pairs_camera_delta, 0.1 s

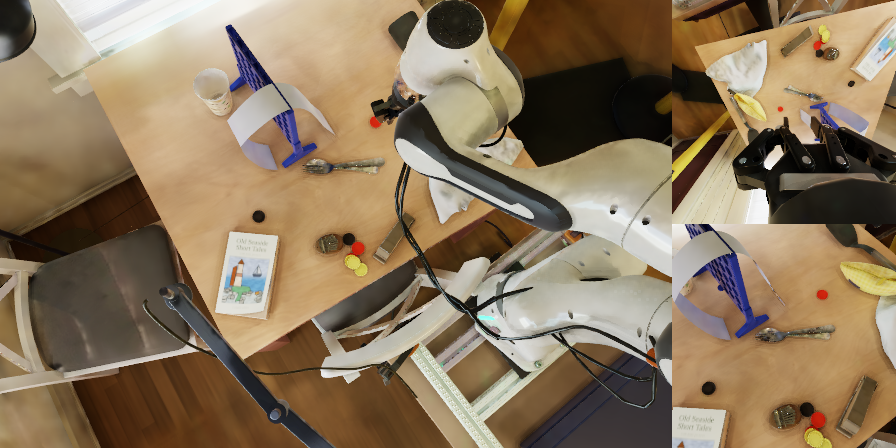R 122 -207 949, -6 11 99, -94 33 -10, 44. Camera 1236, -1 -23 -97

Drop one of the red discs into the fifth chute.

position x=-4 y=-16 z=+46 rotation rx=+0.0 ry=+3.2 rz=+9.3
